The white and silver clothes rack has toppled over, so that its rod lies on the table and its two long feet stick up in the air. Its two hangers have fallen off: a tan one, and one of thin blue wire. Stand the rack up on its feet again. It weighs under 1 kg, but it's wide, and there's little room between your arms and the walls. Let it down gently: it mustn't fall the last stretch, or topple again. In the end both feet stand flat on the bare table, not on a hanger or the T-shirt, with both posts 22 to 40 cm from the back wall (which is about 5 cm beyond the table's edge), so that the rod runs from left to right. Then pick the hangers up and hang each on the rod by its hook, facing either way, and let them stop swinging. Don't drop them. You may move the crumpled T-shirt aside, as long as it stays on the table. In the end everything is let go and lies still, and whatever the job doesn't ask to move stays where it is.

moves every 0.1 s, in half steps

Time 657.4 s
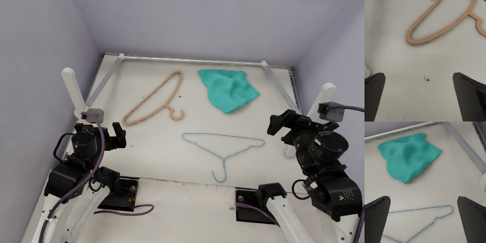C562 R584631327512523597597517484086 L439665329507542590600491497085

R505500512493502495500 L494494505494498505500
R510498521489506489500 L489486509491494511500
R520498540478510482500 L482474520484490518500
R529488549475514474500 L475454529482488524500
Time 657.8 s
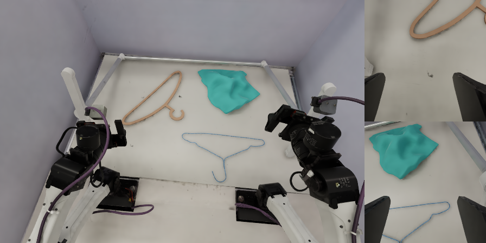C562 R585634331515533593597511481086 L438666330502551586600495500085

R538478556475516469500 L470438537483484530500
R542480556474516465500 L466440544483484534500
R546484555472516463500 L465446548482484538500
R548486553472516463500 L465450550480486540500
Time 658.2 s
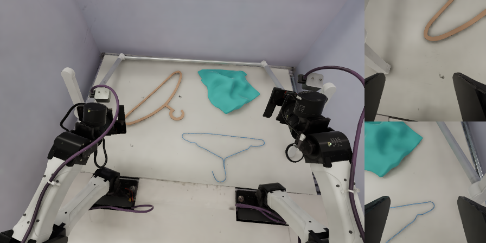C562 R588637344525547585597492476086 L436661338489562578599510506085

R548490555470516461494 L465452554480488540495
R550492553470514461494 L466454556480488542495
R552494553470514461495 L464458558480490542495
R552498553470514461500 L464464560481490544500
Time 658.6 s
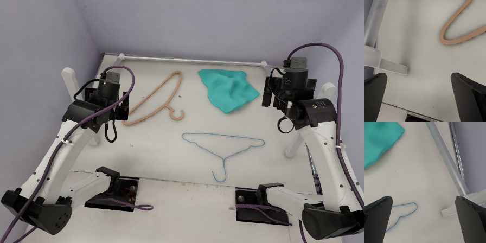C562 R592642355536558573593472476081 L434659349474570566595529506080

R552504553468512461500 L463464564481492544500
R552508553466512461500 L461470567481490544500
R554512553466510461500 L459478569479492545500
R554516551464510462500 L457482569477492545500
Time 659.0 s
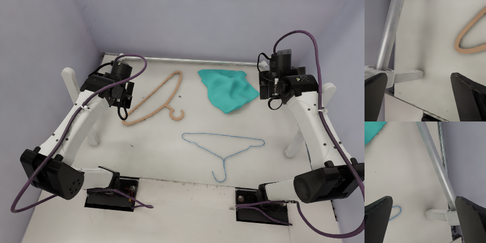C562 R597649366547565560587454481080 L432660361460573556588547502080

R555520546464508462495 L457486569477494545500
R553522547464506462495 L455490569475494545500
R553526543462506462500 L453498567475496545494
R553528543462504462500 L451502568473496545494
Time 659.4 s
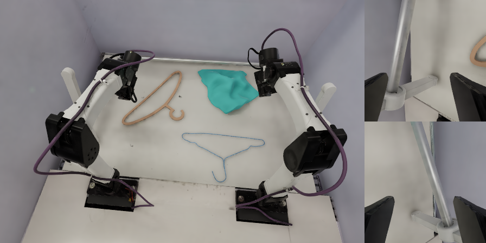C562 R602660375557568545579439492076 L429665373447572544579561495076

R543508524475504470500 L458490543481498534500
R545510521473504471500 L458492543481498534500
R545512521471504469500 L456496543480500534500
R539500522479504472500 L460488538485498532500
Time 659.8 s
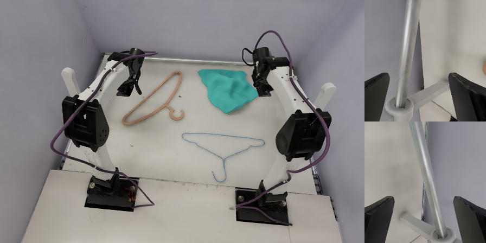C562 R606667381564568536572431502076 L426670381438570536571569488074

R540522520471502471500 L458508541477500533500
R542524514469502471500 L456510537476500535500
R540508516475502474500 L460498536481500530500
R538512514475502474495 L459500532481500530500
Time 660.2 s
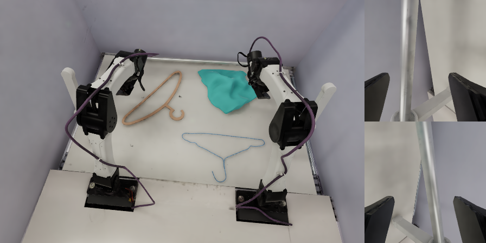C562 R609677385569567526566426514075 L422678388431567528563574479074

R535506508477502476495 L462496524483500526500
R533500509479502476500 L464490524487500526500
R531498507482502478500 L466490520486500524500
R528490501486502481500 L469484511488500521500
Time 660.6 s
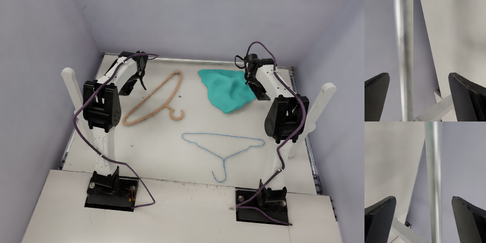C562 R611683387573566520562425522072 L420683392427564524558577473074

R526484497488502481500 L473480511490500519500
R524480497490502483500 L475476509492500519500
R524480501492502483500 L475476509494500519500
R524484501490502485500 L475480507492500517500
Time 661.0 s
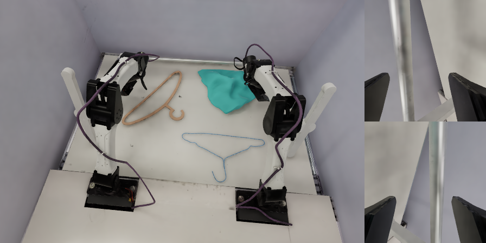C562 R612685388574564518560424526072 L419685393425562522555578470074

R524486499490502485500 L475482507492500517500
R524484499490502485500 L475480509494500517500
R522480498492502485500 L476474505496498515500
R520474496495502486500 L478470502497498514500
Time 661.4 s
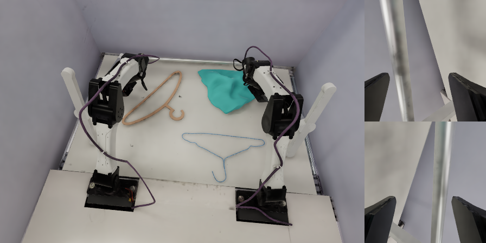C562 R613688388575564515558424529072 L418687394424561521554578467074

R518470496497502486500 L480464502499498512500
R517466494499502488500 L480466500499500512500
R517468494499502488500 L482466500497500512500
R517468494499502488500 L482466500497498512500
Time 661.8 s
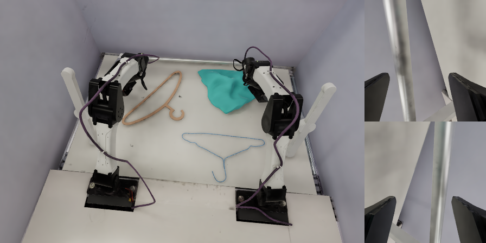C562 R614688388576563515557423530072 L417686394423560521552579467074

R514470497499502490500 L484470500499498510500
R510476497501502492500 L488480497499500508500
R504484500 L493494495
R502494498 L499500494
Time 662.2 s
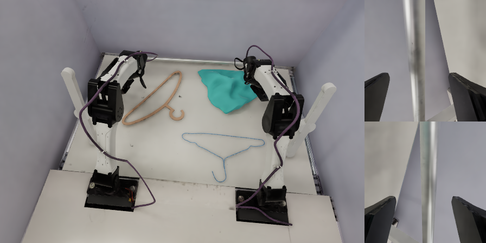C562 R616684388579559514554421529072 L415682395420557521549581468074

L501502494
L502504496
L502504496
L502502496
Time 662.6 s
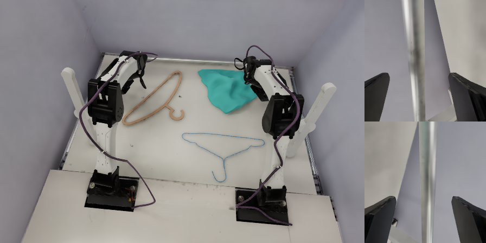C562 R616684388579559514554421530072 L415683394420557520549581467074

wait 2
L502496502
L502496502
L502496502
R512512517500500500495 L492508521504500500492
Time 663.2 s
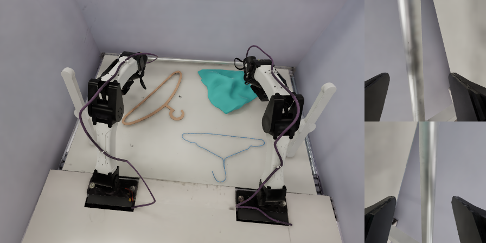C562 R616684388579559514554421530071 L415683394420557519549580466073

R526526535500498498495 L480520540504500502492
R540536550500498496492 L470530556502502504489
R542548554500498496495 L463536564504500504494
R535550545 L468538558
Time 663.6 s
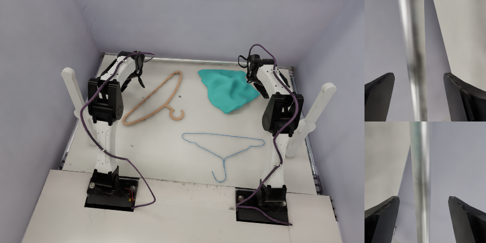C562 R621687393580558514553420529063 L411686399420556519548580465062

R528542537500498496493 L473532549505502506494
R524530534502496496493 L476524543505502506494
R521524532504498496495 L478520541507502505500
R519524526 L480520534504500504500
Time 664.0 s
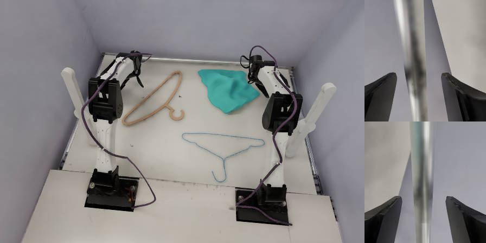C562 R625690396580558515552420530056 L408689402419555520546581464056

R518526522502500496494 L481520530504500504494
R516526518500498496494 L481518528504500504494
R516526518 L483516528506500503500
R518526518 L481520526506498503500
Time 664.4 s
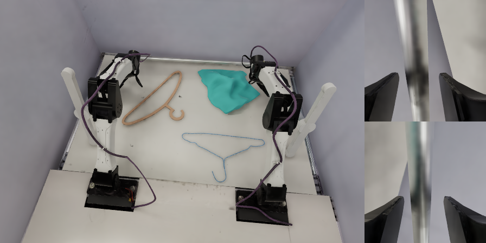C562 R627691398581557516551420531051 L406690404419555521546581464050

R518530516 L480522524
R513530513 L484522522
R509526511 L488520519
R503520510 L492514519
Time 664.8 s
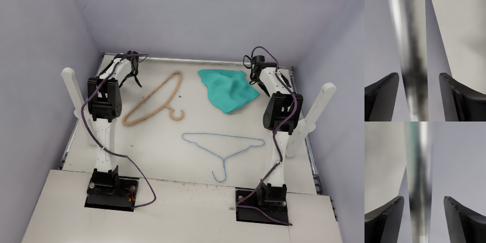C562 R628693398581557516551420531051 L405692405419555520546581464050

R503518510 L494510519
R503518508 L494510517
R503518508 L494510517
R503518508 L496510515
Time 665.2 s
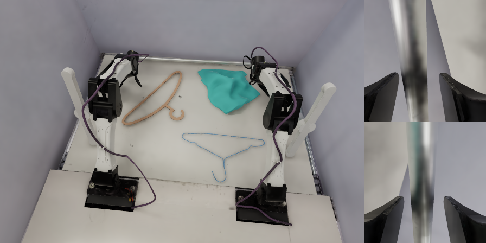C562 R628694399581557516550419531051 L405693406418554521545582465050

R501512506 L495506509
R500502504 L498500504
R500494502 L500496502
R502492502 L500496502
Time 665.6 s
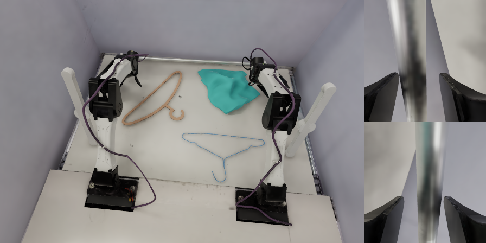C562 R629696399581556515550419531051 L404693407418553521545583466050

R500494500
R500494500
R500496500
R500496500
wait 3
R500498498500500500460 L500500498498502500460
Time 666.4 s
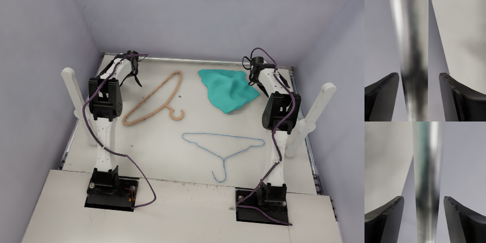C562 R629696400581556516550419531045 L404693407418553521545583466045

R500498498500500500460 L500500498498502500460
R500498498500500500462 L502500498498500500462
R498502498500500502479 L502504498500500498479
R498502498500500502479 L502504498500500498479
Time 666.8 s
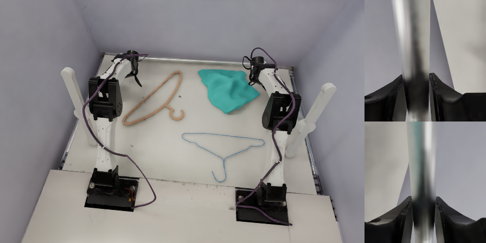C562 R629695400582555516549418531023 L404693407418553521544583466022

R498502498500500502479 L502502498500500498479
R497486492506500501490 L501486492504500498490
R499470486510500501490 L499470486510500497490
R498446478520500502490 L498446478520500498490
R497424472528500501490 L497420470528502497490
R497398474540500500490 L497394472538502496490
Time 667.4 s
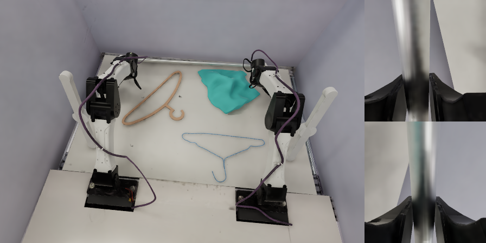C562 R629694395582555517550418529023 L403692403418552522544583467022

R498372480550500499490 L500370480548500497490
R501360486556502498490 L501356488554502496490
R501362488556502496490 L501358490554502496490
R501374486550502497490 L501368488550502499490
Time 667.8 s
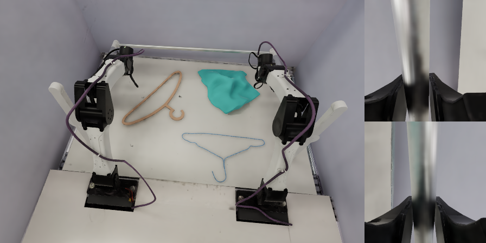C562 R628678392582551527549414512023 L403677401419549533546587485022

R500386484546502497490 L501380490546502499490
R501402488540502498490 L501396492540502500490
R501414490536502496490 L501404494536502500490
R501434494526502497490 L502424496526502501490
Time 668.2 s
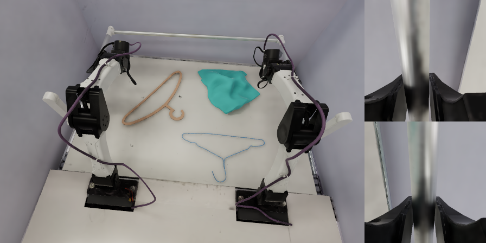C562 R628667390582546534549413498023 L403667400420544540548588498022

R502450496520500498490 L502440496520502502490
R502462498516500496490 L504450496516502502490
R502466498514500497490 L502454496514502503490
R502464500514500497490 L502452496514502503490
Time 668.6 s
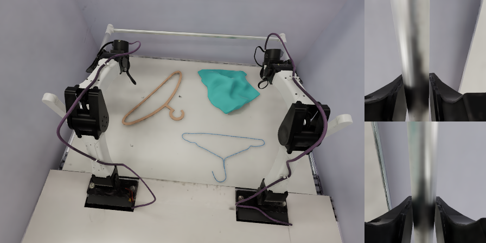C562 R628666390582545534549413497023 L403667400420544540548588499022

R502462502516500498490 L502450496514502503490
R502464502514500499490 L502452498514502503490
R502472502512502497490 L500460498510500503490
R502486502 L500478498
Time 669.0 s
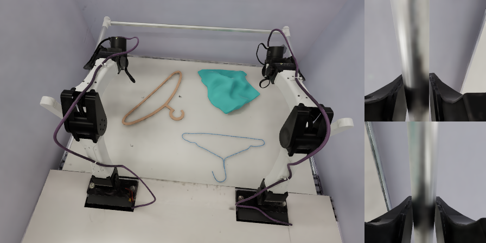C562 R628661391582542538549413490023 L403660400420541544548588506022

L500496498
R504508498494502499490 L500506498494500503490
R504510498494502499490 L500506498494500503490
R504508498 L500506498
R502508498 L500506498
R502508498 L500506498
R502508498 L500506498
R502508498 L500504498
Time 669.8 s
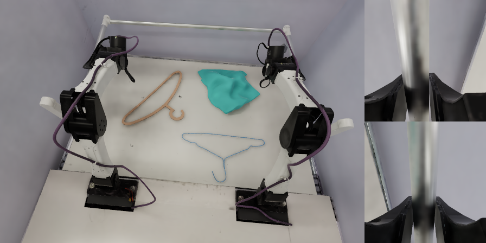C562 R628661390582542538549414490023 L403660400420541544548588506022

R502506500 L500504498
R502504500 L500504498
L500504500
L500504500
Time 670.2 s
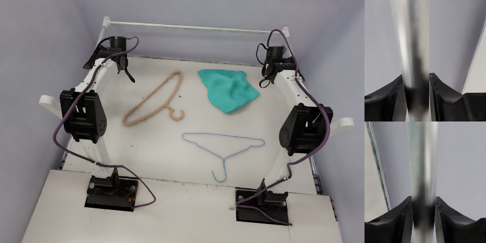C562 R628662390582543537549413492023 L403660400420541544547588504022

R502496500
R502496500 L500504502
R502494500 L500504502
R502496500 L500504502
R502496500
R502494500
R502494500
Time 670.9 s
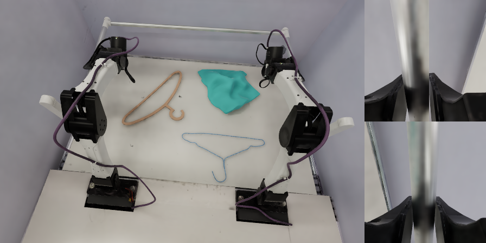C562 R628662390582543537549413492023 L403660400420541544547588504022

R502494500
R502494500
R502494500
R502476496510500497490 L500482500510498501490
R501460494516500498490 L500464498516500500490
R501434490528502497490 L498438500528500499490
R499410486538502498490 L498414498538500498490
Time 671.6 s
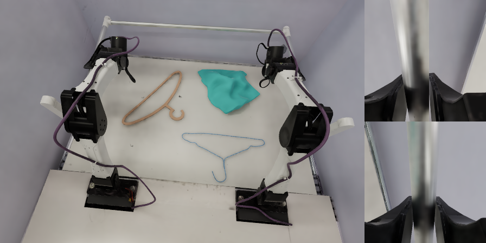C562 R628660391583541538548413490023 L403660401420540545547588506022

R498390482550502499490 L498390498550500495490
R496380480557500502490 L496372496556502494490
R496386480559498506490 L498374496557504490490
R496400484559496508490 L498384498557506488490
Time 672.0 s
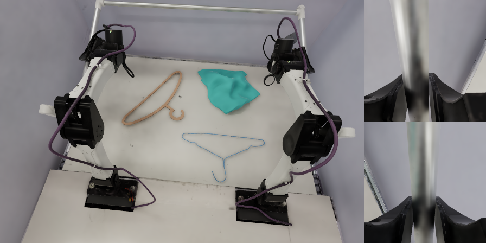C562 R629644390584531544546416470023 L403646402421531553549584524022

R495422490558492512490 L498402500555508484490
R494438497556490516490 L498416504554512482490
R492450503558484518490 L501428506556516478490
R493456507560480520490 L503438510558518476490
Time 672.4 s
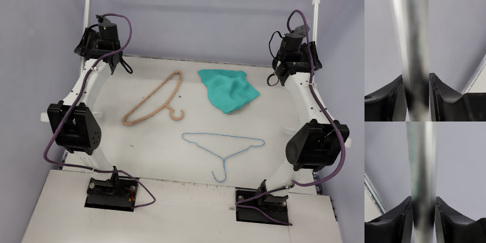C562 R629635387585523548546423455023 L404637401422523558551577539022

R491462511565476521490 L503446514562524473490
R490460517567472521490 L504450518563526471490
R488462523569468521490 L502454518565528471490
R485464528570466519490 L500454520568530473490
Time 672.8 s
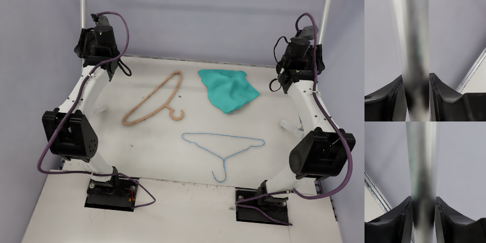C562 R629633385583517554550435443023 L405635401426517565558565549022

R483468530572464518490 L498458520570530475490
R481468530574462516490 L498458520570530475490
R483478532574462514490 L500458522572530478490
R482486536576462514490 L500462522572530478490
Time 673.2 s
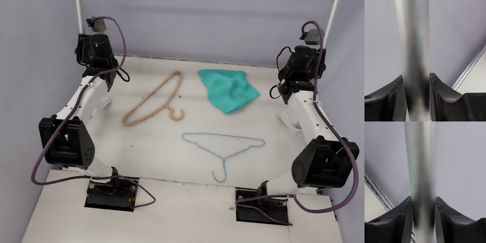C562 R629631385579505561555449433023 L405635401431508572565551557022

R482496538572462513490 L498472522570528480490
R482506536567464509490 L498480522569528483490
R483516534561466508490 L498488520565526485490
R483520530557466506490 L498496516559526490490
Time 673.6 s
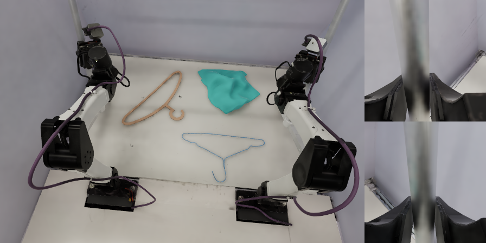C562 R629631385577491563557467425023 L405636401433494574569532565022

R483526528553468502490 L497500514555524492490
R483532528550470501490 L498504516552522495490
R485534530546472499490 L498510518548520497490
R485538528542472500490 L498512518546520497490
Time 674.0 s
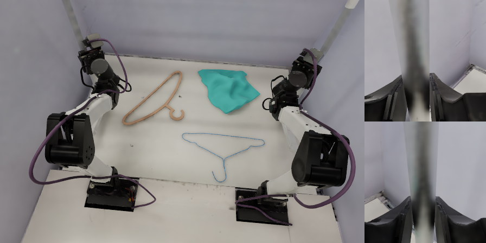C562 R629635385576479562559481421023 L405641401434482573570518569022

R484536524538474498490 L497510514542520500490
R484536520534474496490 L499510512538520500490
R486532520528474497490 L497508510530520503490
R486530518522474496490 L497504510526520503490
